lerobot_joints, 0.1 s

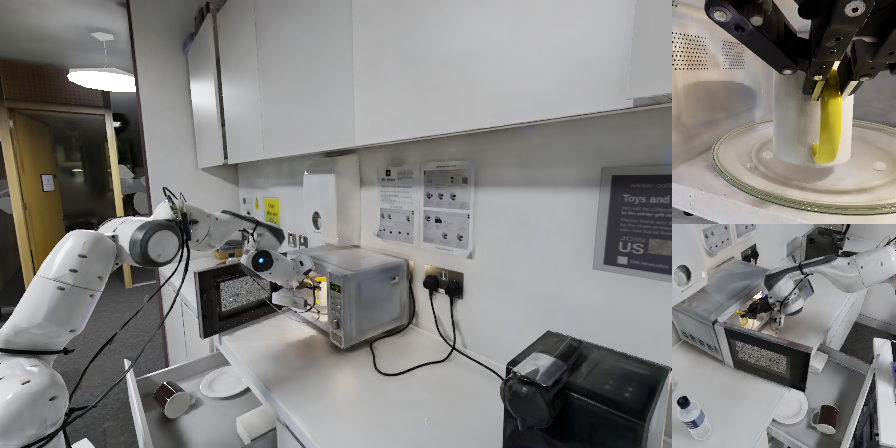R joints 2 32 4 -89 101 179 -102, 830 -7 136, 85 10 -52, 11 -99 -1, 15. Camera -89 -780 556, 80 58 -15, 59 -81 -2
{"j1.pos": 2.1, "j2.pos": 31.5, "j3.pos": 3.5, "j4.pos": -89.4, "j5.pos": 101.2, "j6.pos": 179.4, "j7.pos": -102.2, "grip.pos": 17}

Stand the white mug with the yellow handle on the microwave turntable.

{"j1.pos": 2.3, "j2.pos": 33.6, "j3.pos": 3.3, "j4.pos": -87.3, "j5.pos": 102.0, "j6.pos": 179.6, "j7.pos": -103.2, "grip.pos": 0}
